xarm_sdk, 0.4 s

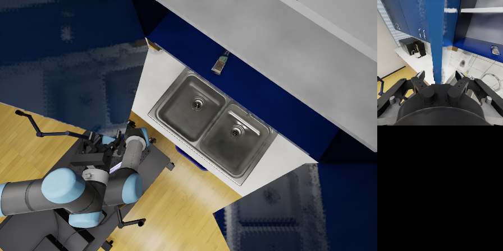R 74 -137 748, 66 57 -48, 65 -76 0, 85. Camera 172 -429 1480, 14 11 -98, 61 -79 0
arm.set_servo_cartesian([74.1, -137.1, 748.0, 180.0, -61.4, 40.9])
arm.set_gripper_position(848)

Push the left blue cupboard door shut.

arm.set_servo_cartesian([104.3, -171.6, 748.0, 179.7, -60.6, 38.8])
arm.set_gripper_position(850)
